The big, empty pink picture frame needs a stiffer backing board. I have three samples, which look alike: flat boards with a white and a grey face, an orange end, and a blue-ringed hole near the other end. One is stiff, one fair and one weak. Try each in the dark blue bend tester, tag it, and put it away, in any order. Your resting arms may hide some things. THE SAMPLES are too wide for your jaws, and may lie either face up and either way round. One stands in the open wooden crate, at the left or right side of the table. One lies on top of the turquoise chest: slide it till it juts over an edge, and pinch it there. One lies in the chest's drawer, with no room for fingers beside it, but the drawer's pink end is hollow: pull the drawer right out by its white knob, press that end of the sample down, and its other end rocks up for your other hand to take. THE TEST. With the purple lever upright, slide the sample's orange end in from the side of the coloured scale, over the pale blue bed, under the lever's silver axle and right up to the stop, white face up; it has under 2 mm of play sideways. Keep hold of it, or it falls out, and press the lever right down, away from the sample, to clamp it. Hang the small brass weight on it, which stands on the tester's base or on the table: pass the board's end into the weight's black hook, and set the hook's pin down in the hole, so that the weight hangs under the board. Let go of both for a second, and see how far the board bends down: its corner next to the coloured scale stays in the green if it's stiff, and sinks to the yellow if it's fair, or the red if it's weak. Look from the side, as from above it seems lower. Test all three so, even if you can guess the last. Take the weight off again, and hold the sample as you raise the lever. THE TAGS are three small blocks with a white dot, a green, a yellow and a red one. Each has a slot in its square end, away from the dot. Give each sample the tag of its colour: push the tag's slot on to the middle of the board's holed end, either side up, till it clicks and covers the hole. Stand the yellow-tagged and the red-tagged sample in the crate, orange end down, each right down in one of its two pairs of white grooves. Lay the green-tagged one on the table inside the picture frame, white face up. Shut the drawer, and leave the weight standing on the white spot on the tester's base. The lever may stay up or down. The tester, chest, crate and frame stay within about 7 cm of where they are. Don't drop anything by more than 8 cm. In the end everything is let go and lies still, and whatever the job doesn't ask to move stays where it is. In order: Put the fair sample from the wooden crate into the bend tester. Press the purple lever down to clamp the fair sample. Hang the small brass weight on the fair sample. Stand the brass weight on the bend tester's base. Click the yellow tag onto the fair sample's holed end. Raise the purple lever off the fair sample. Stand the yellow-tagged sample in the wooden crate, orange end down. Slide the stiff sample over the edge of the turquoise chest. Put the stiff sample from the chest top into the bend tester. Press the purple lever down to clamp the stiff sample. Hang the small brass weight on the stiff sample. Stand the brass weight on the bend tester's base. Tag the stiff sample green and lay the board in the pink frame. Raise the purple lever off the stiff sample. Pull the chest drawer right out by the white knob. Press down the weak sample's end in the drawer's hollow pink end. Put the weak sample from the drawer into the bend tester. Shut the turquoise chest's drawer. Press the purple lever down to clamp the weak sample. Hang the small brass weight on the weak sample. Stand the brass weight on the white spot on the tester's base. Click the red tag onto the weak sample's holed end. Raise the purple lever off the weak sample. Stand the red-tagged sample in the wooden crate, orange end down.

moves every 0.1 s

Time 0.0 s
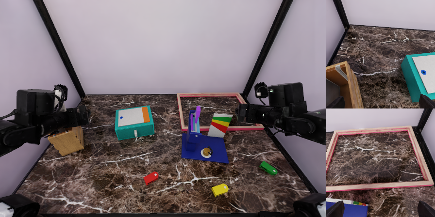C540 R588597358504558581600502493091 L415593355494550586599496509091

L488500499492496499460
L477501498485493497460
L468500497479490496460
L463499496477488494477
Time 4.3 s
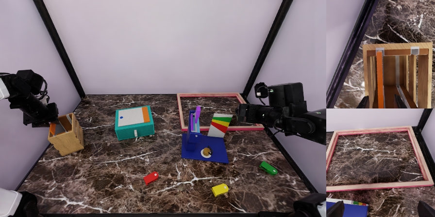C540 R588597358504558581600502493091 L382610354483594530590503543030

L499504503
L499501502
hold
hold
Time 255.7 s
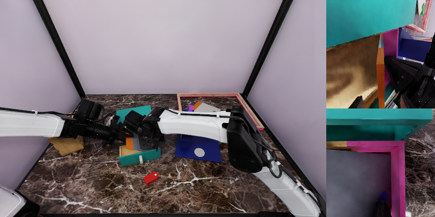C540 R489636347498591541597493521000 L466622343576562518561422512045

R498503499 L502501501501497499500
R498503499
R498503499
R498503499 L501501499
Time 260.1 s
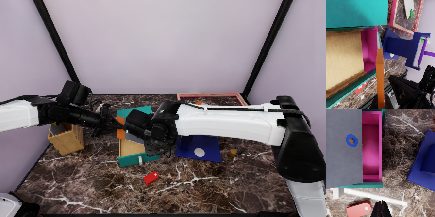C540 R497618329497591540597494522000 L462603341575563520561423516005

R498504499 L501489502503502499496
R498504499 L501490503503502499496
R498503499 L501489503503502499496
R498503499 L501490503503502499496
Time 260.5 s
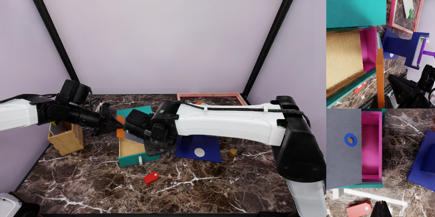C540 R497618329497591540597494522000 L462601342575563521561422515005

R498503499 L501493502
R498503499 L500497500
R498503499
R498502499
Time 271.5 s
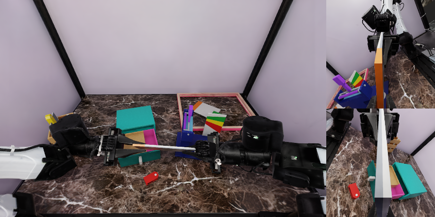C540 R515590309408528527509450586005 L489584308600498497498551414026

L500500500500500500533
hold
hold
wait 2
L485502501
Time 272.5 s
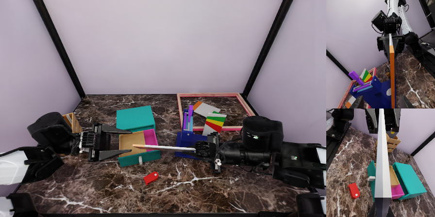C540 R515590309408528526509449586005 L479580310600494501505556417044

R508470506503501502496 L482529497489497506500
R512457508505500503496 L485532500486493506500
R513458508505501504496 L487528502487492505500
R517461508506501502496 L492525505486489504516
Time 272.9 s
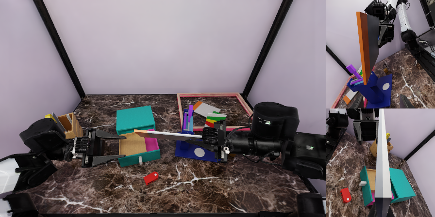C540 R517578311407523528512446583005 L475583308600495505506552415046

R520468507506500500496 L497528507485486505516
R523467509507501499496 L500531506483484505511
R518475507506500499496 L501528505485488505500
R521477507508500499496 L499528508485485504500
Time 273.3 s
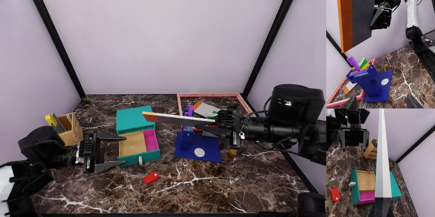C540 R523567314407520531514440579005 L475586308599497515514546412059

R526482510510500498496 L498529512485483504500
R531480515512501499496 L498531511484481504500
R536478517517501500496 L498532511484479504500
R536480516520500500496 L496532514483476504500
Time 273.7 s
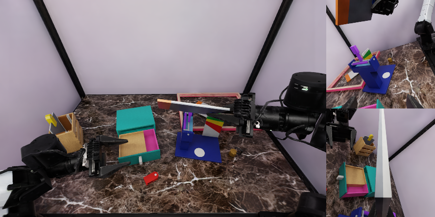C540 R532561321408516537516431571005 L476591309596501528526537411059

R528488510516498499496 L495530514485478504500
R528497510517498497496 L494532516484476504500
R529504511518498497496 L493534517484474504500
R524506510515499497496 L493532514486478504500
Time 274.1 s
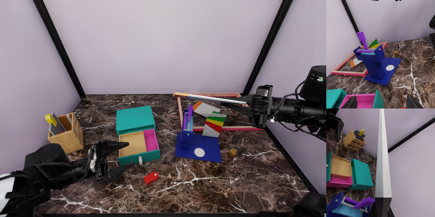C540 R542558327410510541517420557005 L477596311590507543540528413059

R526514511516499497496 L494528514487478503500
R525521512517498496496 L493520516488476501500
R524523512515498496496 L495516515489478500500
R526526515516500496496 L496515513489479499500
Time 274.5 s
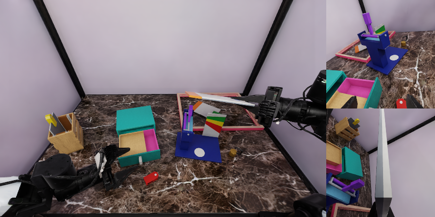C540 R551560332411506545516412544005 L477603312582515556552522418059

R523528512517498495496 L495513516489477499500
R524532513516499495496 L495513515490478499500
R525537515516500495496 L496514512489478499500
R524538513517500495496 L494517512489478500500
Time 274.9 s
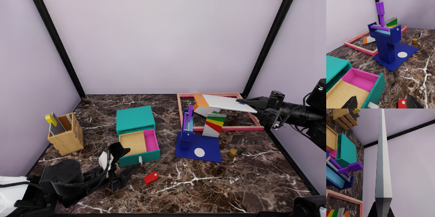C540 R559568338412503547513405530005 L478605314571519568566515426059

R523539512516500495496 L494519512489478501500
R523541511516500494496 L493521511489477501500
R521540509516500494496 L493523511488476502500
R517536505514500495496 L492522510490478502500
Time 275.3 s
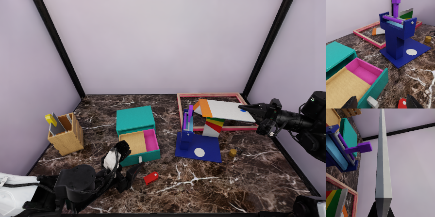C540 R566579343413501549508402517005 L479609316559526577578509437059

R515539503512500496496 L492523510489476502500
R513540502511500496496 L490527510488475503500
R510532500508500497496 L490523508490479503500
R509533500507501497496 L489525507490478504500
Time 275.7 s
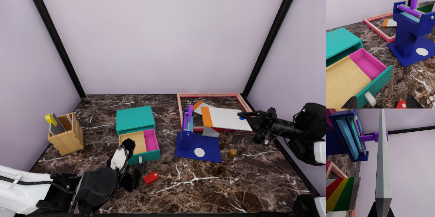C540 R570589346413500549505400508005 L480613318545534583587503452059

R507531499508501497496 L486528507489476504500
R509540501507502497496 L488531507488474505500
R510545501505503497496 L487533507487472506500
R507529498506502498496 L483535508486471507500
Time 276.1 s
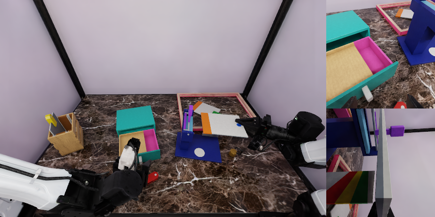C540 R572600348413500550502400504005 L482618319528545585595497470059

R504513495506502498496 L480536509485470507500
R501502493505501499496 L477535508486470508500
R501502492 L475534507486470508500
R501506492 L474534506485470509500
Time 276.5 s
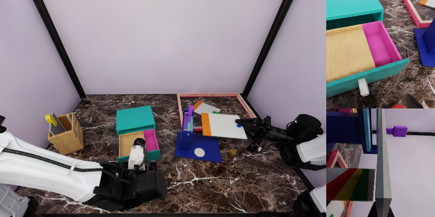C540 R573600348413497549500400495005 L483625321507557582600495495059

R502508493496502501496 L474533505485471509500
R502508494495502501496 L471530512486474509500
R502505498496502501496 L468527520488477509500
R501502500497501501496 L464520531491484509500
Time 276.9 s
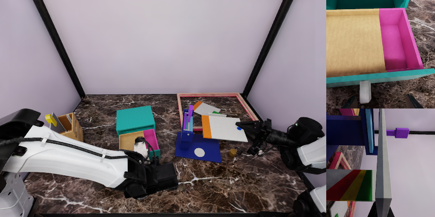C540 R573601346413498550501400497005 L481631325489567574598496518059

L465514538494490508500
L471511528496495508500
L475509530498499508500
L475508534499501508500
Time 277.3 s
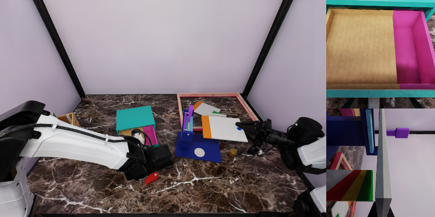C540 R573602346413498550501400498005 L476633335483569571597498525059

L477507528499501508500
L477505534499500507500
L480504536499501506500
L482504530499501506500
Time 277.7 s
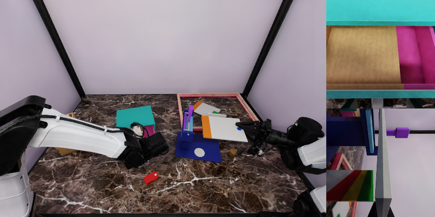C540 R573602346413498550501400499005 L473634345483569570597499525059

L483503532500500505500
L485503529500501505500
L487503529500501505500
L488503527500500504500
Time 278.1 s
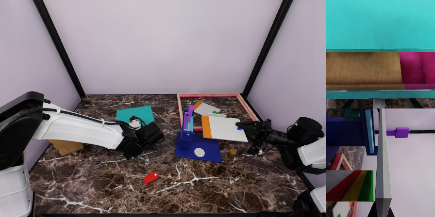C540 R573602346413498550502400500005 L471633353483569570597500524059

L489503524500500504500
L491505521500500504500
L492506518500500504500
L492506517500500504500
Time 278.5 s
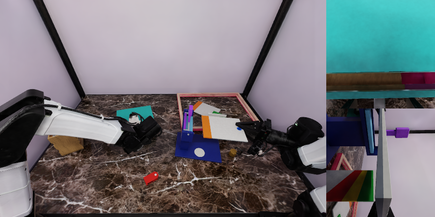C540 R573602346413498550502400500005 L470633357483569570597500523059

L493506513500499504500
L494506513500499503500
L494506513500500503500
L493506515500500503500
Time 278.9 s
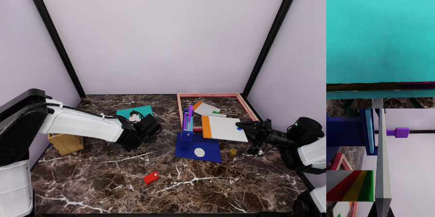C540 R573602346413498550502400500005 L470633360483569571597500523059

L493506513500500503500
L494507511500499503500
L494507508500499503500
L495506506499499503500
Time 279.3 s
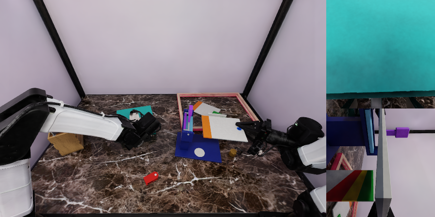C540 R573602346413498550502400500005 L470632361484569571598500522059

L494507505499499503500
L493507505499499504500
L493507504499499504500
L494506502499499503500
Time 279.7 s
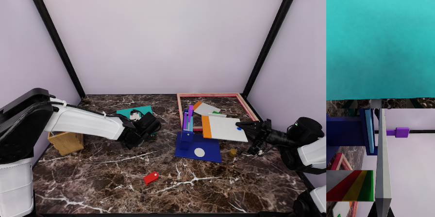C540 R573602346413498550502400500005 L469634362483569570597502522059

L495503501
L496500501
L496500501
L496500501
L496500501
L497500501
L497500501
L497500501
L497500501
L497500500
L497500500
L498500500
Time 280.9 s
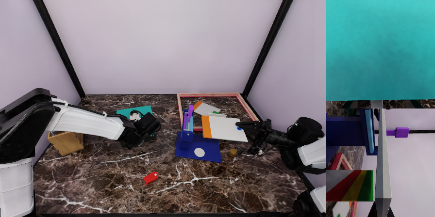C540 R573602346413498550502400500005 L469634363482569570597503522059

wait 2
R498501504 L503488491501501501500
R496501508502500499496 L507477482502502501500
R494501512 L512467473503503501500
R494502512 L517464472503504499500
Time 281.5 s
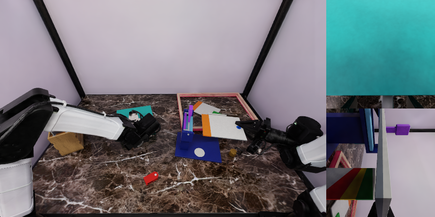C540 R573602348414498551501400499005 L467632360478568570597508523060

R492503510 L529456474506508495480
R492505508 L535454479507510494480
R491506509 L538453481508512494486
R491506507 L542452481509514495500
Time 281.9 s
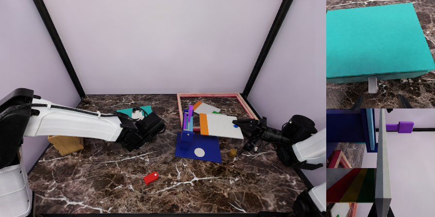C540 R571603350414499551501400500005 L474623357484564575598505517040

R491505505 L544451480510516495500
R491504503502500499496 L545450480510516496500
R490504502 L546450480510516495500
R490505501501500500496 L548448481511516494500
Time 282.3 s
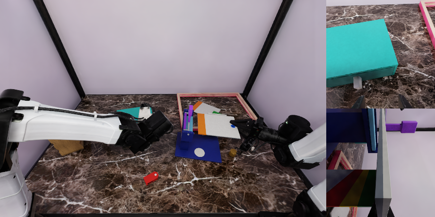C540 R570604351414499551501400499005 L484613353493558581600505505040

R490506501 L547449480511516494500
R493505500 L548450479511517494500
R494503499 L551451478512517494500
R496502499 L550454479512516494500
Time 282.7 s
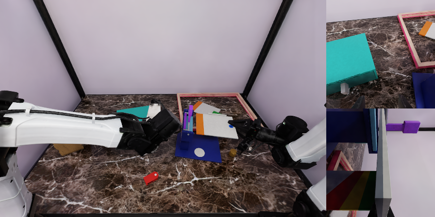C540 R569605352415498552501400498005 L495604350504550586600506493040

R496502498 L551454477512516493500
R496503498 L552457477512516494500
R496503498 L552460476512516494500
R496503498 L554463475512516494500
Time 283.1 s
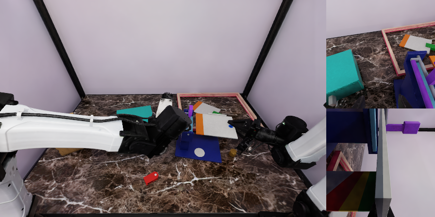C540 R568605352414498552501400498005 L506593347515540590598504482040

R497503498 L553469475511515495500
R499502499 L550474476510514495500
R500501499 L544476478508513495500
L533481481506510495500
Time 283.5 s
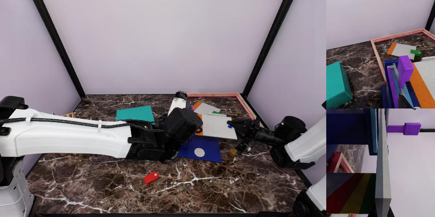C540 R567605352414498551501400499005 L516588344523532592596506474040

L528484488504509495500
L525488493503508495500
L525491495502508495500
L525493494501508495500
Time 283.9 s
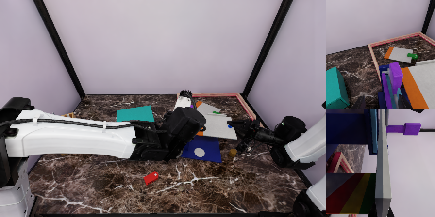C540 R567605352414498551501400499005 L519586345524529593596508472040

L522494495500508494500
L521493496500508494500
L521494496499508494500
L523495496499508494500
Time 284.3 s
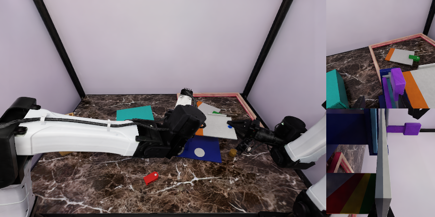C540 R567605352414498551501400499005 L520586348523528593596508474040

L523495493499509494500
L521496490499509494500
L520495487499509494500
L520494487499509494500
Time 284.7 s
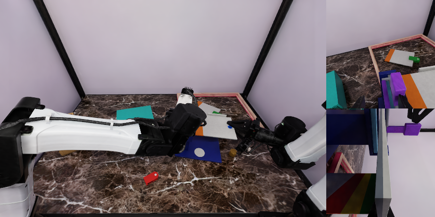C540 R567605351414498551501400499005 L521587349523528593596507474040

L519495486499509495500
L519495486499509495500
L517496487499508495500
L514496489499506496500
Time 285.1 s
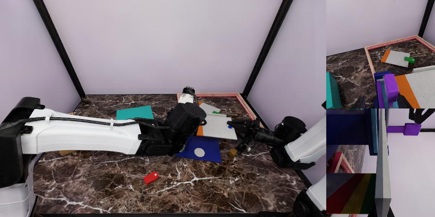C540 R567605351414498551501400499005 L523586349528528592595504470040

L509497491499504498500
L505499494
L502499498
hold
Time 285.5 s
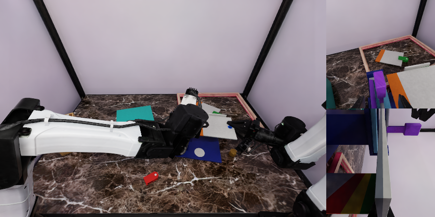C540 R567605351414498551501400499005 L525586346532528591594503466040

L498499502
L498501501
L497502501
L498502501
L498502501
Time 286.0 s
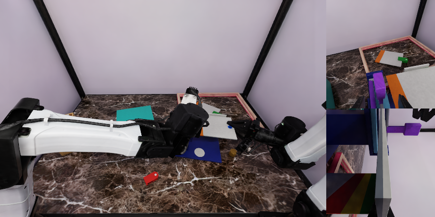C540 R567605351414498551501400499005 L526585346532528591594502466040

L498502500
L498502500
hold
hold
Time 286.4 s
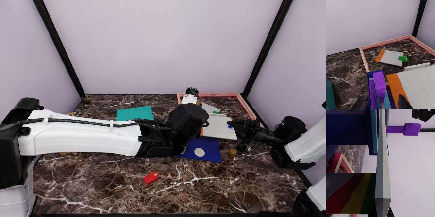C540 R567605351414498551501400499005 L525585346532528591594503466040

hold
R497501500
R494501500
R493502501
R491501501
R491501502
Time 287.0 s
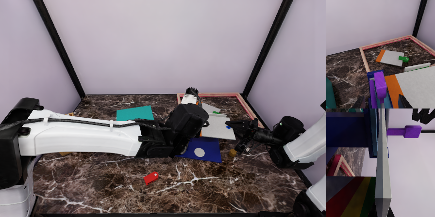C540 R565605351414498550501400499005 L525585346532528591594503466040

R493502503
R493502503
R493502504
R493502504
